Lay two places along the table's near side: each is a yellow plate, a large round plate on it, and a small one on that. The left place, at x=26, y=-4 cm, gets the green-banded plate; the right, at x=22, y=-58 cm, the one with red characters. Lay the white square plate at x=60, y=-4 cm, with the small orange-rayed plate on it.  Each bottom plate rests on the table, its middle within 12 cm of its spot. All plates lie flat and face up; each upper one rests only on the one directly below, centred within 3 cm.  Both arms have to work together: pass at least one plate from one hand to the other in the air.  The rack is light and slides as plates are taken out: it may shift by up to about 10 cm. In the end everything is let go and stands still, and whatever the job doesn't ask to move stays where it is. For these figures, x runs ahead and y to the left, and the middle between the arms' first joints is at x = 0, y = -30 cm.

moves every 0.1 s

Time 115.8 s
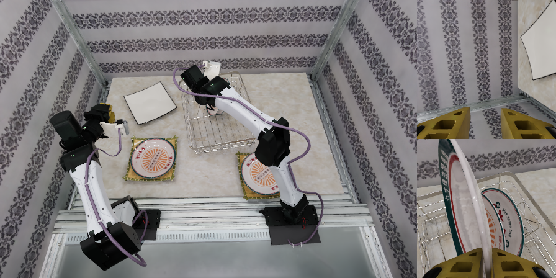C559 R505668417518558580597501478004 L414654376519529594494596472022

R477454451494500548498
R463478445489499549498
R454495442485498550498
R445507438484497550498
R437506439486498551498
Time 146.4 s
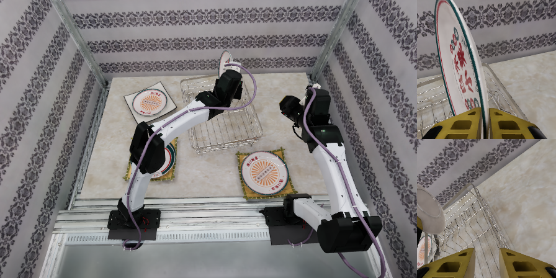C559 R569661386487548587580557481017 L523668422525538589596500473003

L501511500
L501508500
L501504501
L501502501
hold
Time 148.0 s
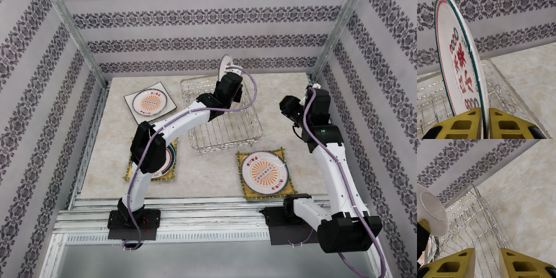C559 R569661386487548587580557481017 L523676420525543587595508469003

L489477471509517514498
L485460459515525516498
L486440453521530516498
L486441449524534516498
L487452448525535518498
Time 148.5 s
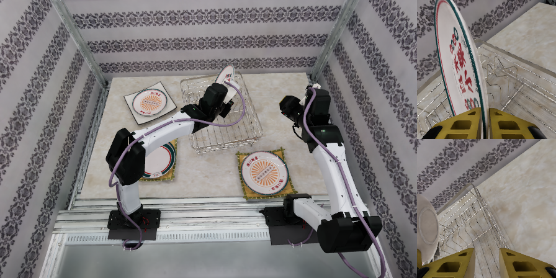C559 R569661386487548587580557481017 L515673405538544581576535445003

L488470445524536520498
L488483443522536523498
L487487440522537523498
L487485437522538522498
L485486433522538522498
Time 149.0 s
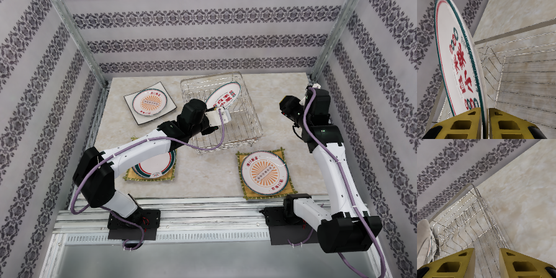C559 R569661386487548587580557481017 L507675384556546569531566431003

L483490429521538523498
L479499424519537525498
L476508421517536526498
L473515419515534526498
L471519418514532526498
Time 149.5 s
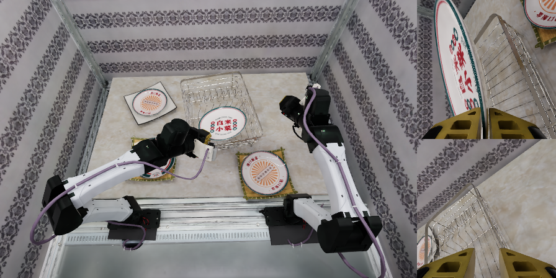C559 R569661386487548587580557481017 L498676353568553551475582448003

L470525423511527523498
L469530430510522520498
L470539446507514516498
L472545459506508513498
L484546477504504508498
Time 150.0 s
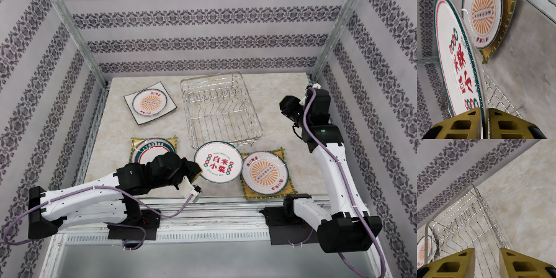C559 R569661386487548587580557481017 L491689330569562538448578465003

L495543488503502505498
L514532503503503500498
L532520511503506496498
L550508519503509492498
L559503522502512491498
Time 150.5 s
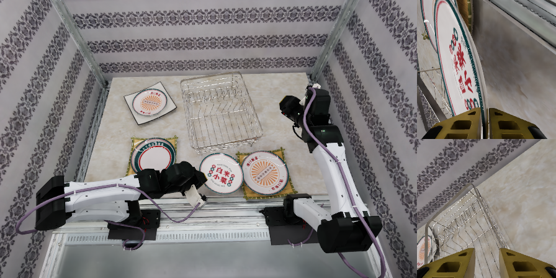C559 R569661386487548587580557481017 L496708331562571533436570469003

L563497521502514489498
L570484519502515486498
L573476516503515484498
L570478513502514486498
L565482510501512488498
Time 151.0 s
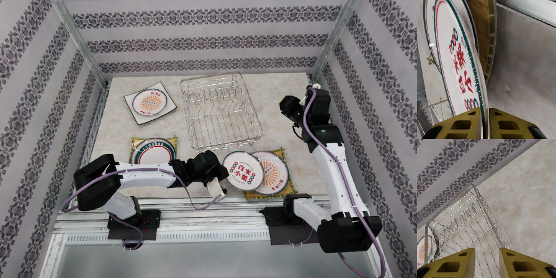C559 R569661386487548587580557481017 L518713338568569524434572478003

L561485509501511490498
L555487508500510491498
L549487506500509492498
L538487502499508493498
L530486500499507493498
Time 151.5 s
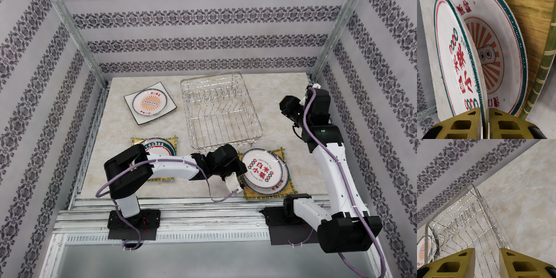C559 R569661386487548587580557481017 L535714343572567518435574485003

L520486498499505494498
L514486497499504494498
L511486497499503495498
L510486497499503495498
L510486497499503495498
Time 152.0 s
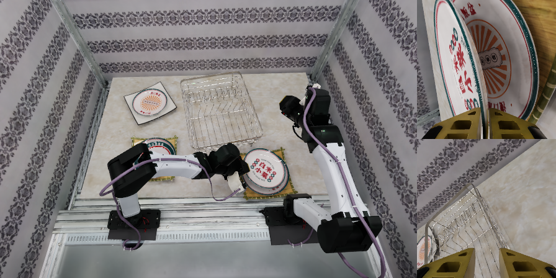C559 R569661386487548587580557481017 L537714343573566517435575486003

L509487497498502495498
L508489498498502495498
L505492498499501496498
L503495499
L502497500
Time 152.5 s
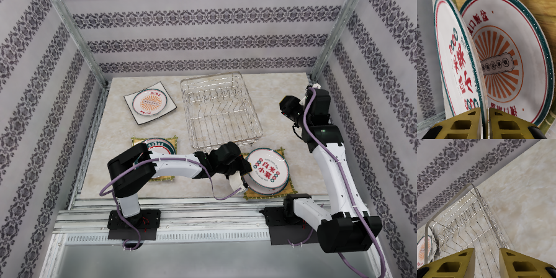C559 R569661386487548587580557481017 L539711342576563515438577487003

L500498501
hold
hold
hold
hold
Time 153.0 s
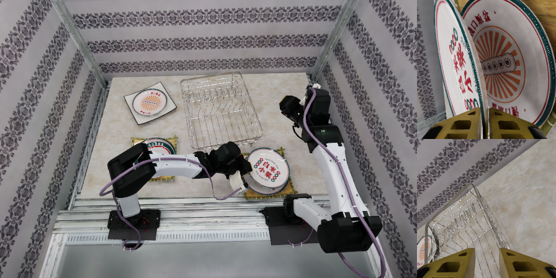C559 R569661386487548587580557481017 L540711342576563515438578487003

L499503500
L499506500
L499514500
L498522499
L496531499499501502498
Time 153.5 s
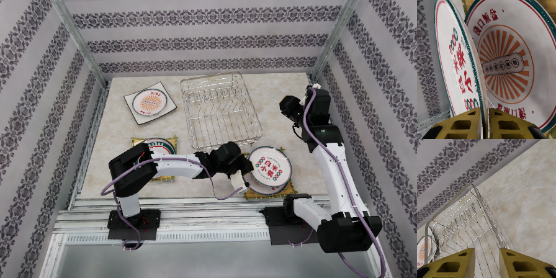C559 R569661386487548587580557481017 L541711343578560515441580488003

L493538497499501504498
L492535497499501504498
L493528498499501503498
L494519498499501503514
L494514498499501504500
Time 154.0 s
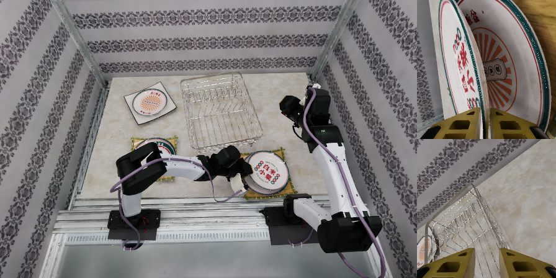C559 R569661386487548587580557481017 L541717342578561514440579487010

L492513498499500507510
L490514498498500509500
L486513497498500510500
L482512496498500511500
L474510495498500511500
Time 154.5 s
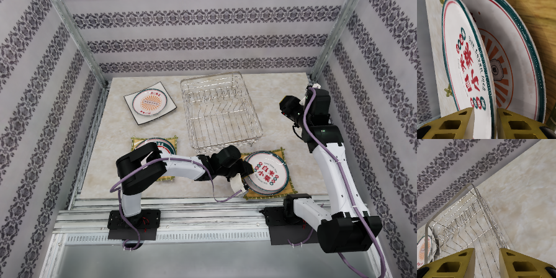C559 R569661386487548587580557481017 L540719342576564513438577486016

L468505494499500511500
L461494494499500509500
L454489494499500509500
L451479496499500510509
L450472497499501510509
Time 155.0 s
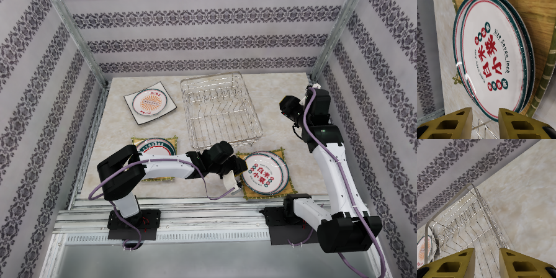C559 R569661386487548587580557481017 L532707342576563515439578487021

L452470497498501511521
L454473497497502512516
L462484497496502513509
L467494496496502513500
L472508493495502513500
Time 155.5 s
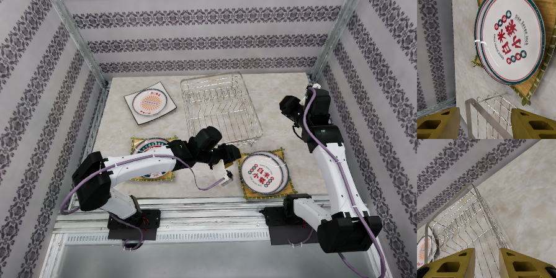C559 R569661386487548587580557481017 L524690344576563516439578487039

L476516492495502512500
L480517493496501511500
L483514494497501509500
L484512495498501508500
L485511495498501508500
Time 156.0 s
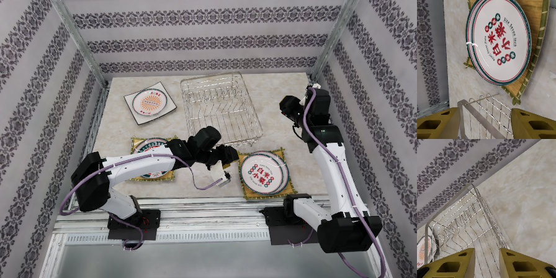C559 R569661386487548587580557481017 L522692343573566514435575486039

L486510496498501507500
L489509496498500506500
L492507497499500504500
L495505498
L498504499
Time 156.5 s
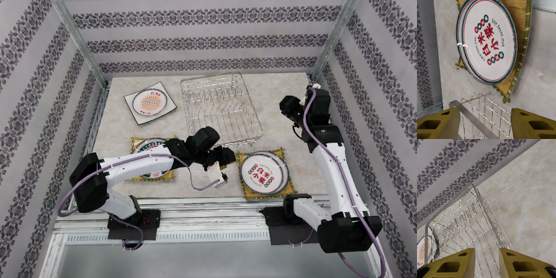C559 R569661386487548587580557481017 L519694342570570513431571486039

L499503500
L499503500
L499503500
L500503500
L500503500
L499503500
L499503500
L500503500
hold
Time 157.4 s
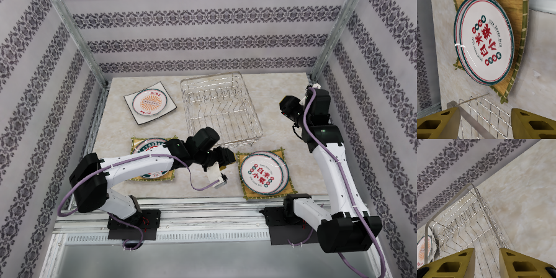C559 R569661386487548587580557481017 L518694341570571512431571485039

hold
hold
hold
hold
hold
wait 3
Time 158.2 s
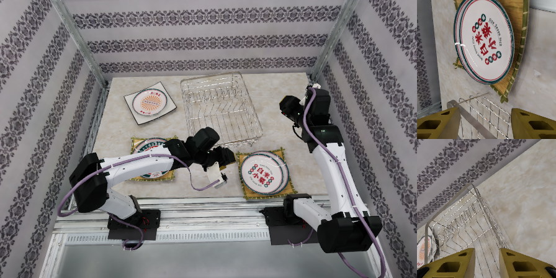C559 R569661386487548587580557481017 L518694342570571513431571486039

hold
hold
hold
hold
hold
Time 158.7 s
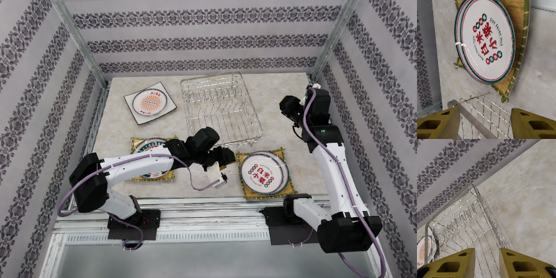C559 R569661386487548587580557481017 L518694342570570513431571486039

done
